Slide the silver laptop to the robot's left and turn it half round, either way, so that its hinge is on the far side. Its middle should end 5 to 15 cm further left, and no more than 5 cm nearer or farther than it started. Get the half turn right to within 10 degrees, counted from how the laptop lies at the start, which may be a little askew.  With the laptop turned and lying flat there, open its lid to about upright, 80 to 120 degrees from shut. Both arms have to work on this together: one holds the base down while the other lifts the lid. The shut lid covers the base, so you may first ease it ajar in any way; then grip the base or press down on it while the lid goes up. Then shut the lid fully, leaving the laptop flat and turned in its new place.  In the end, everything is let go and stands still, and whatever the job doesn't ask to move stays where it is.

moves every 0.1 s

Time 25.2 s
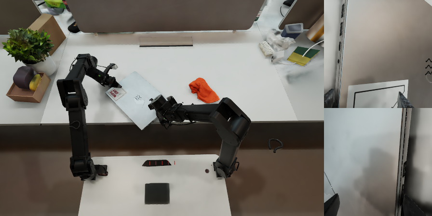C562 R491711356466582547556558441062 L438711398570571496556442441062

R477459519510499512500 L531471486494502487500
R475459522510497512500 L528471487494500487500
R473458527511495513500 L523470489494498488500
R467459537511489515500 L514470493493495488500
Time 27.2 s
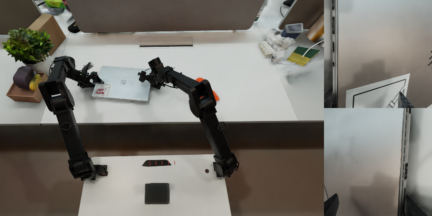C562 R475711405450578536582556492064 L410711402560578516580440494063

R488497503503495506500 L500499498498499498500
R504498505500495504500 L486499498500497500500
R520499507497495502500 L472500499501495502500
R520493506497497500500 L472494499502496503500
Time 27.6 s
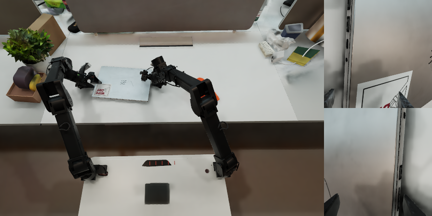C562 R479711407446578533581558494062 L405711401560578518580440497062

R516488503 L479488500502497503500
R503478495498499501500 L491477506507499501500
R498468493497499502500 L496468512511500500500
R497465492497501502500 L500475507514504502500
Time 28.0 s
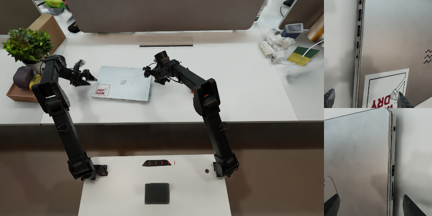C562 R482704407448579532581557492062 L402705403559577525580441493062

R498470488496502501500 L502487499514507505500
R499483485500499500494 L508495490516514512491
R501492485504495499494 L513496487519519517491
R502497484511489497488 L518495482523525525487
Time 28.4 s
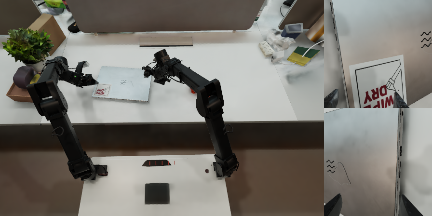C562 R482699401448580531582556494055 L407704397553580529584456468052

R503498483517484496491 L520496479526529530491
R502496482524479495483 L521496477528532535486
R502495482528476495487 L522496477529534537490
R502495481532473494480 L523496478530535538486
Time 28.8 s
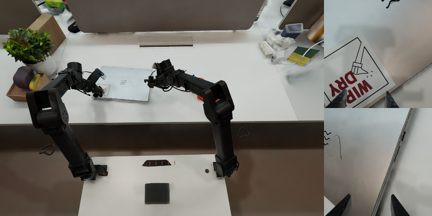C562 R485701392444574537583547530035 L418704385532588536569505427035

R503495479533471494486 L523496478530534539490
R502495479533471494480 L523495480528531537486
R500495479533472495486 L522494482526528535491
R499496480530475496487 L520493486523523529490
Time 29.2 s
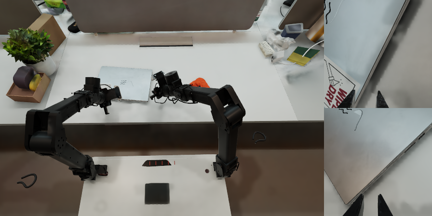C562 R488702383436563543569523569010 L430704374512584553521550416018

R499497481527478497493 L519493488521519525494
R498497483522484499492 L515493495517512518494
R497498485518488500500 L512493499514507512500
R496500488512494503500 L508496504510502506500
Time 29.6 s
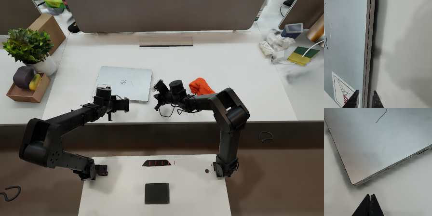C562 R489704377429554546556503583000 L437704370507576565495565424012

R496503490508498505500 L506499507508499503500
R496506491506501506500 L506503510507498501500
R496510492505502506500 L505506510506498500500
R497509495503502505500 L503504510505497499500
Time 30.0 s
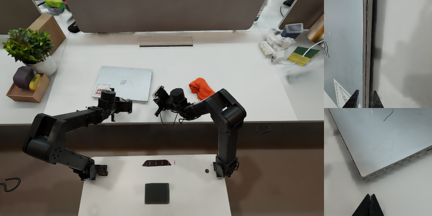C562 R488707373427547550556500583000 L440707372506573568493568428012

R498505498502502504500 L502502509505497499500
R498501500501501503500 L500499506504497500500
L498497505503497500500
L497496504502497500500
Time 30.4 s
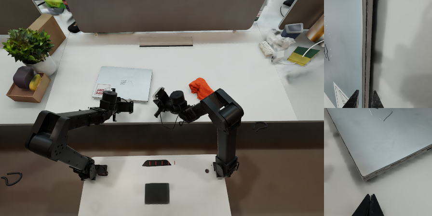C562 R488708372427545552558500582000 L441708372506572569493570429012

L497496504502498500500
L497496504502498500500
L498496504502498500500
L498497504502498500500
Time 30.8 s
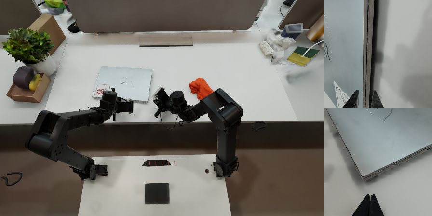C562 R488708372427544552558500582000 L441708373505571570494570429012

L499497503
L499498502
hold
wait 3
L501502503500501500500
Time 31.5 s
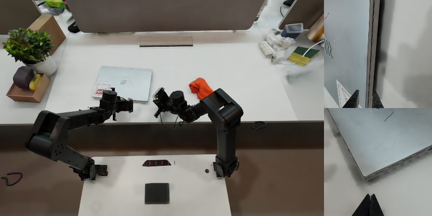C562 R488708372426544551557501582000 L440707374505570571494571430012

L501503505500502500500
L502504506500504500500
L503503505500504500500
L503504505500503500500
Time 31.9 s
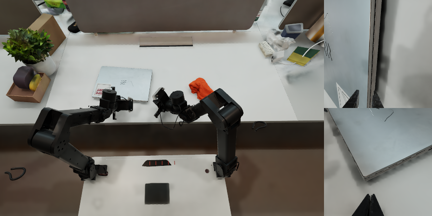C562 R488708372426544551557501582000 L440709376506570571493571430012

L503505505
L502505505
L502505505
L502505505
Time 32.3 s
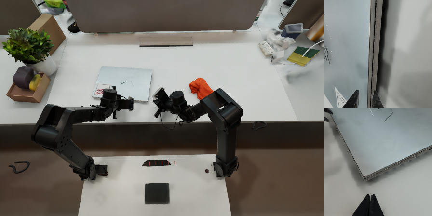C562 R488708372426544551557501582000 L440711378506570571493571430012

L503505504
L503503503
L502503503
L502503502
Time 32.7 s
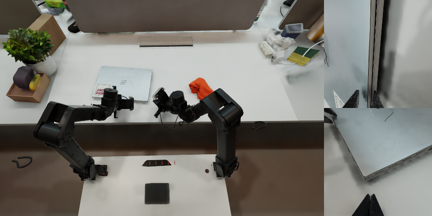C562 R488708372426544551557501582000 L440712379506570571493571430012

L502503502
L502503503
L500500500500500500500
L500500500
L500500499
L501499499
hold
L502495503502501499500
L504490507504502499500
L504486510506501498500
L503483512508501498500
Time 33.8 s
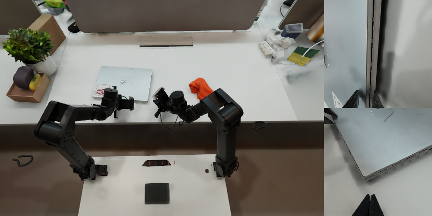C562 R488708372426544551557501582000 L440712379506571571492571430012

L504480514509501498500
L505478516509500498500
L505472517511500497500
L505467519512500497500
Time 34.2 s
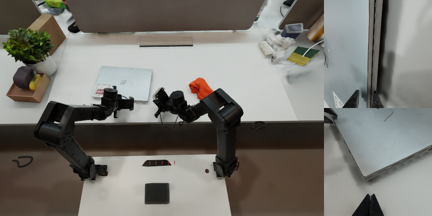C562 R488708372426544551557501582000 L440711379507570571492571430012

L505465519512500497500
L505466518511500497500
L505465518511500497500
L505464519511500497500
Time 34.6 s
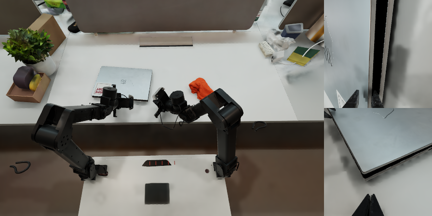C562 R488708372426544551557501582000 L440708379507570571492571430012

L505463519511500497500
L505461519511500497500
L505461519511500497500
L504462519511500497500
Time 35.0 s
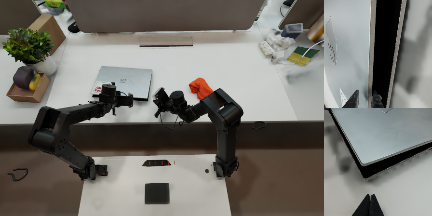C562 R488708372426544551557501582000 L440705380507570571492571430012

L504466519511500497500
L505470518511500497500
L504473518512500497500
L504473518512500497500
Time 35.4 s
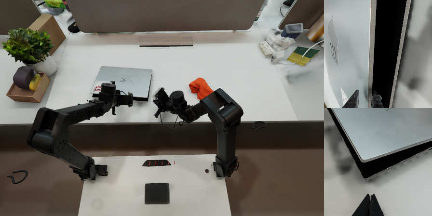C562 R488708372426544551557501582000 L440703380507571570492571430012

L505473519512500497500
L505473518512500497500
L504473518512500497500
L505473518512500497500
R495500502 L504474515511500498508
R489501505500501500500 L503477512510500498508
R482502507 L501483505508501498520
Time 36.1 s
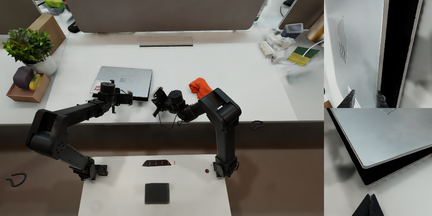C562 R485708374426543551557501582000 L441698382508565575493576435023

R480504509 L499492497505501499516
R482506511 L495510486497501501518
R485509511 L493520483494502502510
R492511507 L485523489497502502505
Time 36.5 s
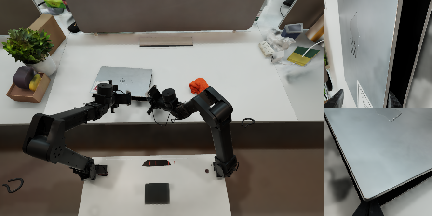C562 R478710377426543551557501582000 L438698381508562578494578438043

R497512503 L479525494500502501500
R500510502 L474523499502502500500
R500506502 L473521501503502500500
R501506500 L477515507
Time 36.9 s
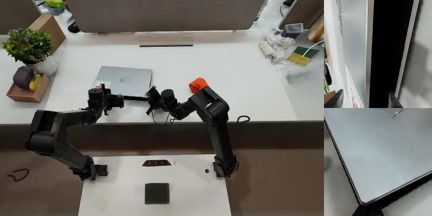C562 R477712378426543551557501582000 L429703381507559581494581441044

R501506499 L481510512499503500500
R502506499 L487507515497503500500
R502506499 L490508515497503500500
R502506499 L496509507492503500500
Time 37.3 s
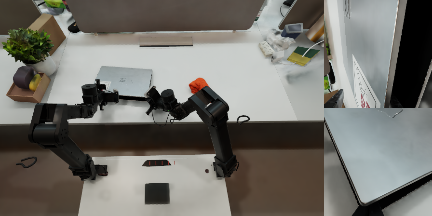C562 R477712378426542552557501582000 L421703389507557582494582443044

R502506499 L499509500489502501500
R502506499 L500503496489502501500
R501506499 L498495497493502500500
R501505499 L499482500495501500500
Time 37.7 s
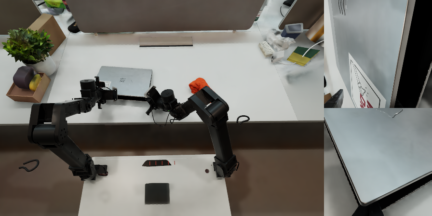C562 R477712378426542552557501582000 L420702390508566575493575435044

R502506498 L500472505497501501500
R502506498 L502461512498501501500
R502505499 L503455517499501501500
R502505498 L504452523500501501500
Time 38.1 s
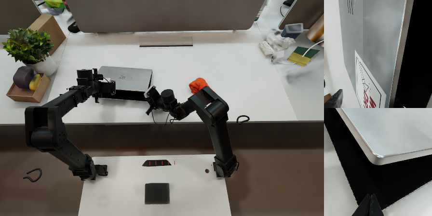C562 R477712378426542552557501582000 L420691393507571570493570429045

R502506498 L504450527501501500500
R502505499 L505455530500501500500
R502505498 L505461530499501500500
R502505498 L506466531499501501500
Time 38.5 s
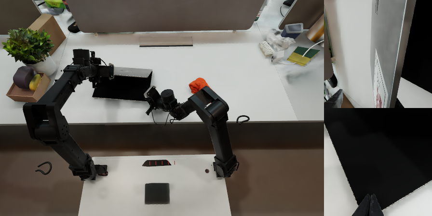C562 R477712378426542552557500582000 L421675404507573568492568428045

R502505499 L506468533499501501500
R502505499 L507470536501501500500
R502505498 L507472537503501499500
R502505498 L508474540504500499500
